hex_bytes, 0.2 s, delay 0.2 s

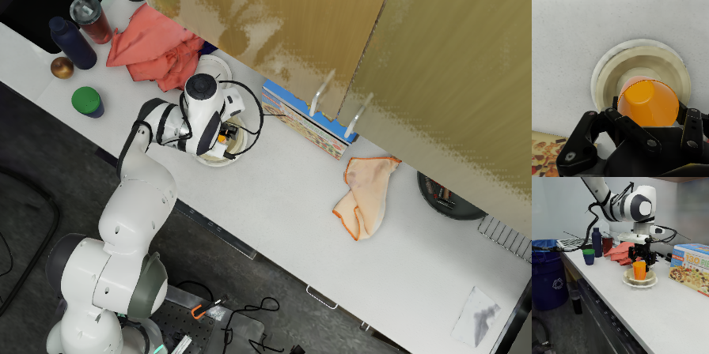R -144 1394 417, 0 100 -1, -93 0 36, 75. Camera 1460, 0 98 20, 100 0 0

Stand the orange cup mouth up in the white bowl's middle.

8088057FC800800800002
